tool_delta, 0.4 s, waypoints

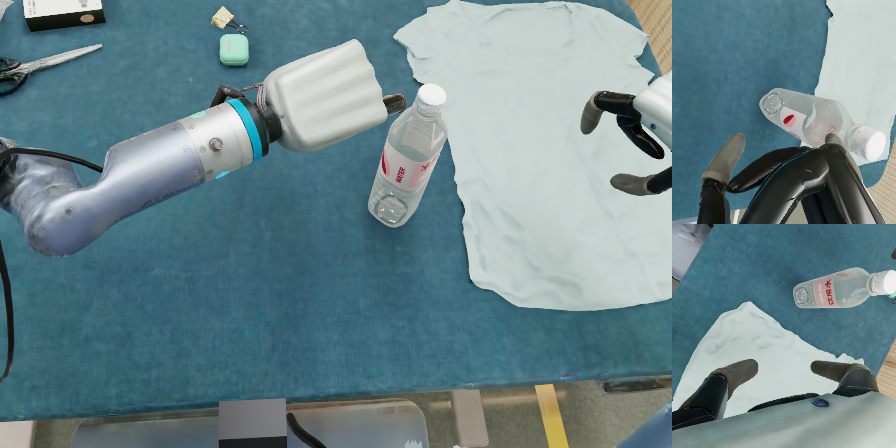R 322 470 370, -38 90 20, -55 -39 74, 48, tips -3 92 126, -14 134 145, -27 84 109, -35 82 78, -49 87 64. L 71 514 427, 43 88 21, 83 -47 29, 71, tips 27 78 132, 43 138 145, 49 71 97, 49 79 70, 61 81 55. Camera 722, 9 86 50, 99 -11 0

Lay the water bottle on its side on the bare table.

R521553503514501471498 L518484523494468471517t501497502i499505500
